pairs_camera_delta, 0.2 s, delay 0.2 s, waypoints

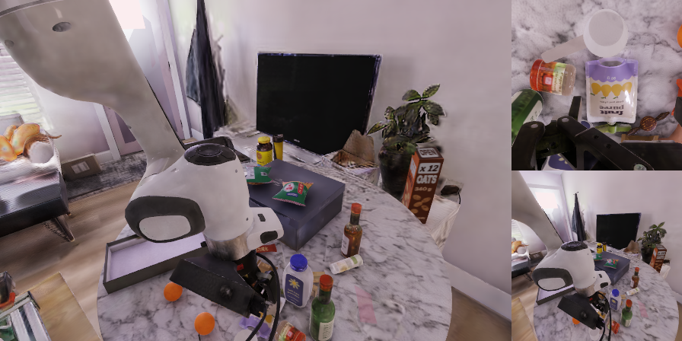R -17 267 523, 14 85 51, -87 -14 48, 88. Camera 588, -6 -88 -47

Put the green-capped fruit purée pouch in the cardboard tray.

position x=+15 y=+34 z=+15 rotation rx=-1.2 ry=-0.9 rz=-1.5
